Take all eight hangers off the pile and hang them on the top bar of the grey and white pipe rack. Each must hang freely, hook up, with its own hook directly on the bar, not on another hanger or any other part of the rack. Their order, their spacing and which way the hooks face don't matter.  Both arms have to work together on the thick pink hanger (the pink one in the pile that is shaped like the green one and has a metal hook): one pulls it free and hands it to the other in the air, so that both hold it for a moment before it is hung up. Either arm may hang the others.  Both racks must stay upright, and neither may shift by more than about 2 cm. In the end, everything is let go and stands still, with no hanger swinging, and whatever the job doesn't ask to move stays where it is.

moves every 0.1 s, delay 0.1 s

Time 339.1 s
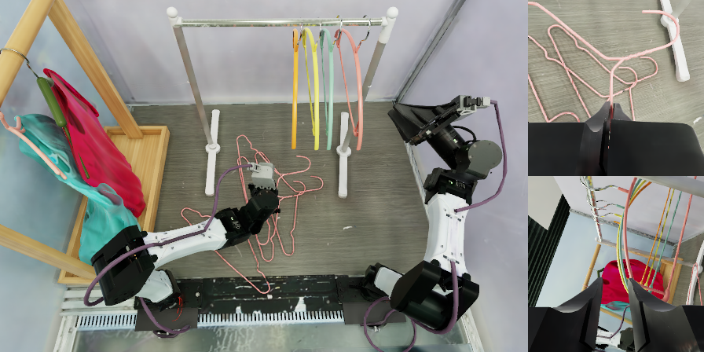C562 R575626361441478578505595531031 L508701346533540585593473476003

L461449506508508472497
L472446506508510471497
L479449504507511471497
L486449504506512471497
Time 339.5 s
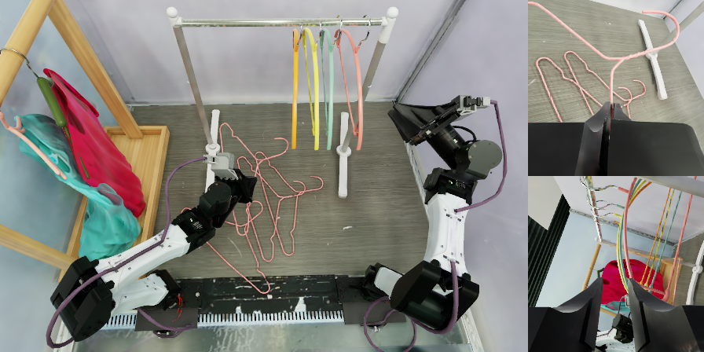C562 R575626361441478578505595531031 L493686350542524588584452473003

L492448503505512471497
L498445503506513471497
L502440504506513470497
L508430506508512469497
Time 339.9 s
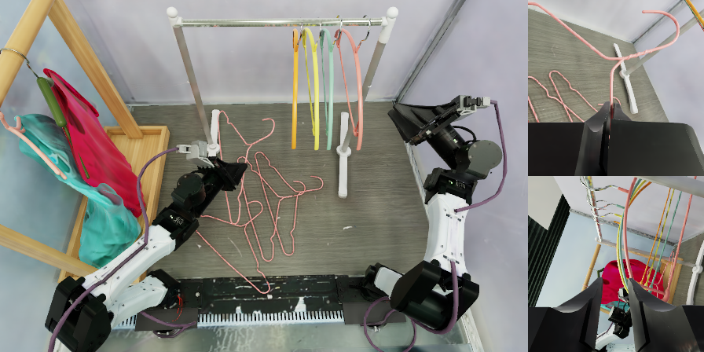C562 R575626361441478578505595531031 L487674354550509586568434468003

L511421508510511468497
L517415511511510468497
L518416512510509468497
L519421512509508470497
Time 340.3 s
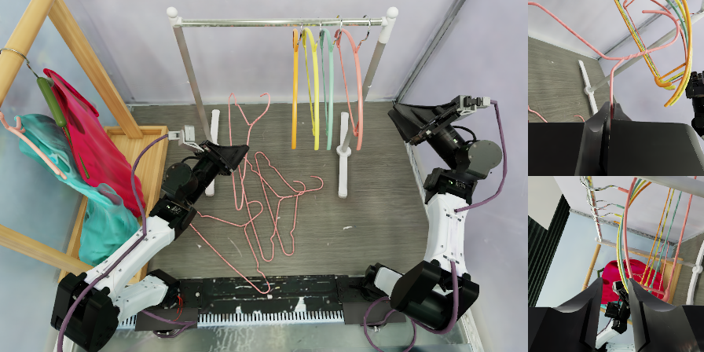C562 R575626361441478578505595531031 L490656358555490583545420461003

L518426510509507472497
L518434508508507475497
L518439507508506477497
L515448505507504481497
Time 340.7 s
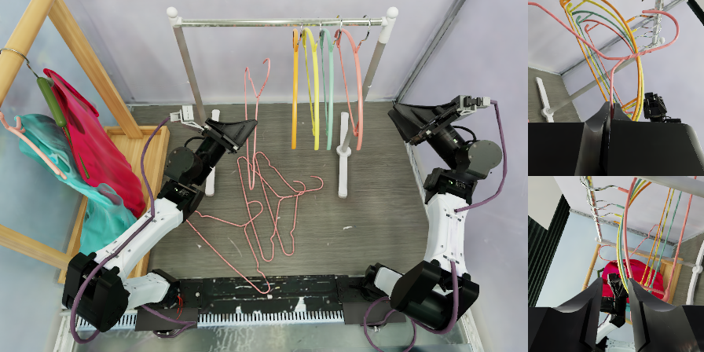C562 R575626361441478578505595531031 L496638364555473579523414455003

L512455504506502483497
L510460503505501486497
L509462504505501486497
L510464505505501487497
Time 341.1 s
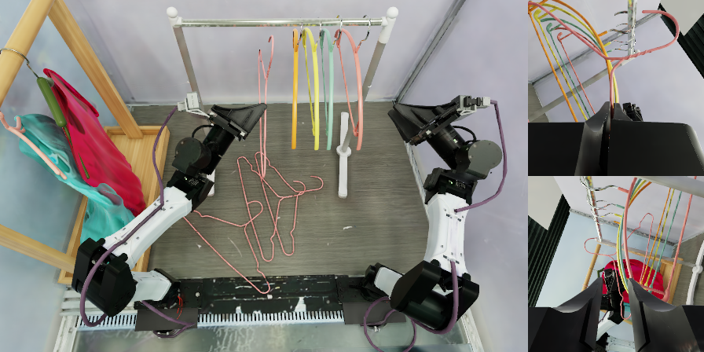C562 R575626361441478578505595531031 L501627366553463577510413451003

L509466505505501487497
L506474503504501490497
L502481500504501493497
L499487498503500495497
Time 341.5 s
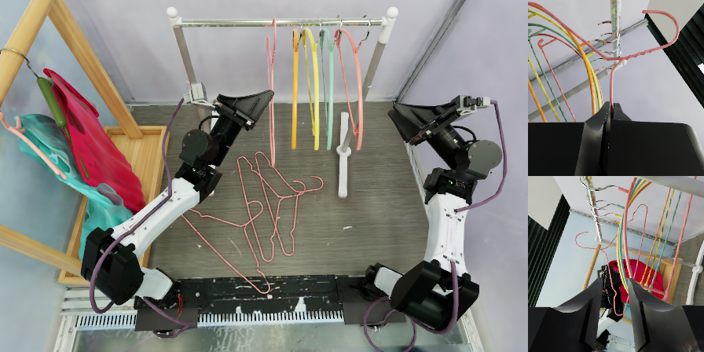C562 R575626361441478578505595531031 L504620369550457575502414450003

L498489497503500497497
L499490497503500497497
L499490497503500497497
L499490497503500497497
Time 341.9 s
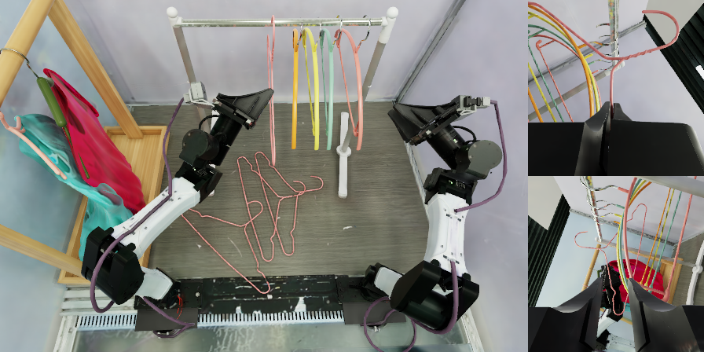C562 R575626361441478578505595531031 L504619369549456575500414449003

L500493498503500498497
L500497499
hold
L501502500
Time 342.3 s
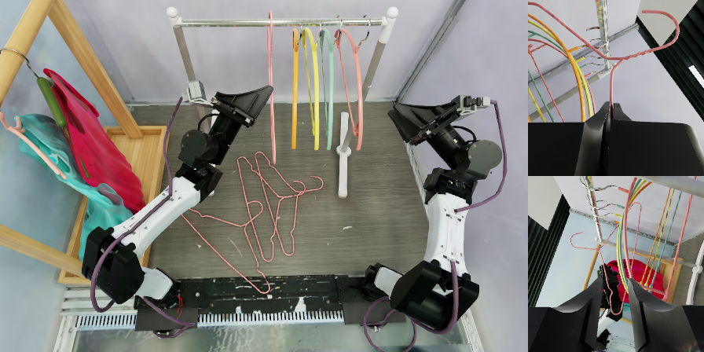C562 R575626361441478578505595531031 L503616368548453574498415447003

L501503500
L501503500
L501503501
L500503501
L500503501
L500503501
L500503501
L502502510
L504501518
L506499526
L506495527
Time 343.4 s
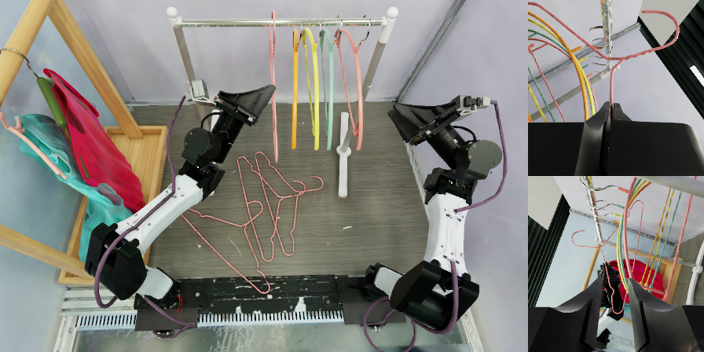C562 R575626361441478578505595531031 L505617371548453574499415447003

L503492527
L502491525
L503498523
L504506522499503501497
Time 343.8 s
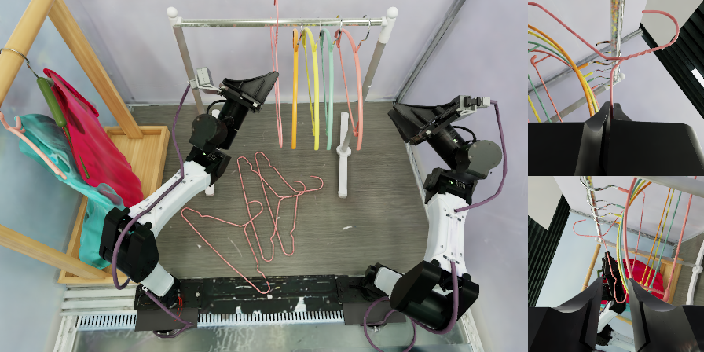C562 R575626361441478578505595531031 L507616380546452575499416446003

L503515518498503502497
L502518514499503501497
L500518508
L499515503502502499497
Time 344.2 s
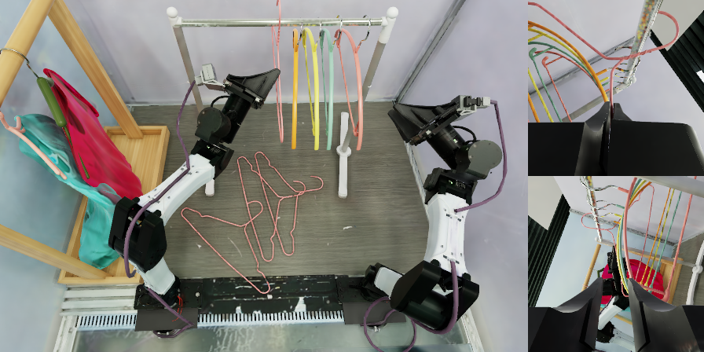C562 R575626361441478578505595531031 L508621386547455576500414449003

L498513500
L498516501
L498517502
L498517502
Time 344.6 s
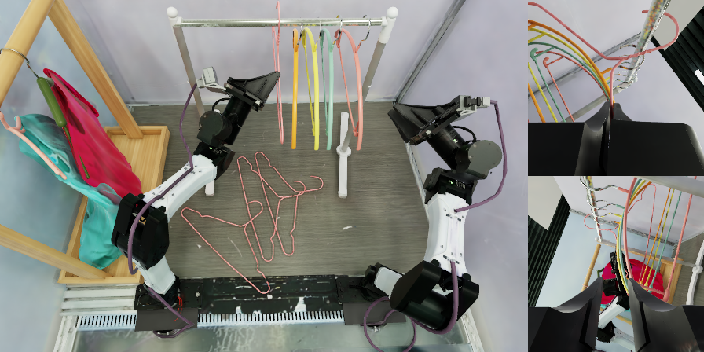C562 R575626361441478578505595531031 L508623386547453575499415447003

L498516502
L498516503
L499516503
L499517503
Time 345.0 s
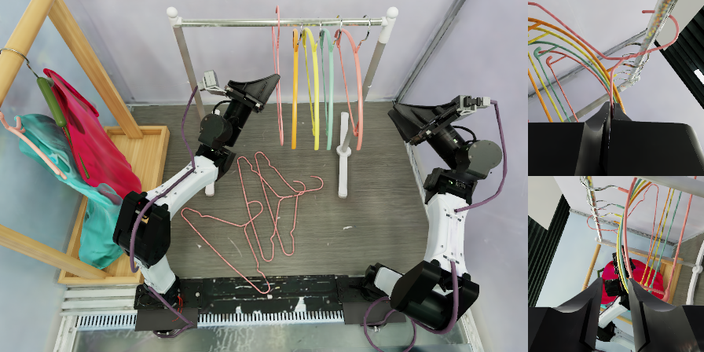C562 R575626361441478578505595531031 L508626387546452574499416446003

L499518503
L498515502
L498511502
L498508501
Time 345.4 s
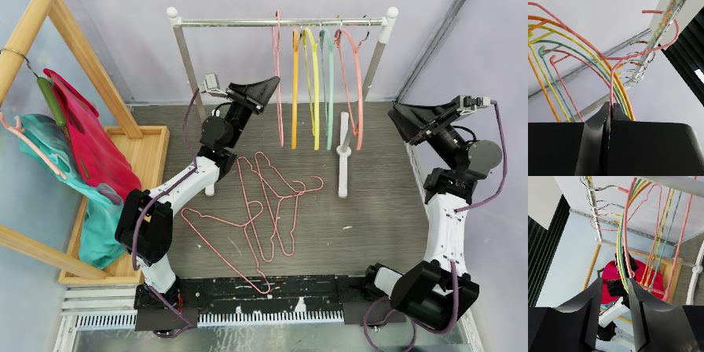C562 R575626361441478578505595531031 L508628387546452575499416447003

L498508501
L499509501
L499509501
L499509501
